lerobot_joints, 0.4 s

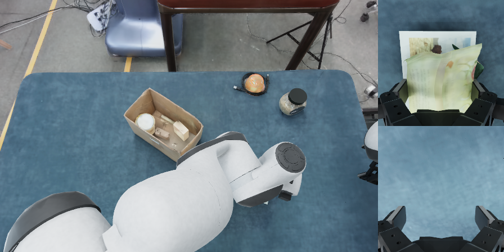R joints -15 -1 -17 -134 0 133 34, 424 -521 200, 1 0 -100, -93 37 0, 85. L joints -34 35 -19 -110 17 142 4, 385 -238 46, 0 0 -100, -93 37 0, 74. Camera 247 -25 866, 39 1 -92, 1 -100 0
{"right_j1.pos": -15.4, "right_j2.pos": -0.9, "right_j3.pos": -17.2, "right_j4.pos": -134.1, "right_j5.pos": -0.2, "right_j6.pos": 133.3, "right_j7.pos": 34.4, "right_grip.pos": 100, "left_j1.pos": -33.5, "left_j2.pos": 34.6, "left_j3.pos": -18.8, "left_j4.pos": -110.3, "left_j5.pos": 16.9, "left_j6.pos": 141.9, "left_j7.pos": 4.3, "left_grip.pos": 87}

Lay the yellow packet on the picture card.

{"right_j1.pos": -15.4, "right_j2.pos": -0.9, "right_j3.pos": -17.2, "right_j4.pos": -134.1, "right_j5.pos": -0.2, "right_j6.pos": 133.3, "right_j7.pos": 34.4, "right_grip.pos": 100, "left_j1.pos": -34.3, "left_j2.pos": 35.5, "left_j3.pos": -18.1, "left_j4.pos": -109.8, "left_j5.pos": 17.7, "left_j6.pos": 142.5, "left_j7.pos": 3.7, "left_grip.pos": 100}
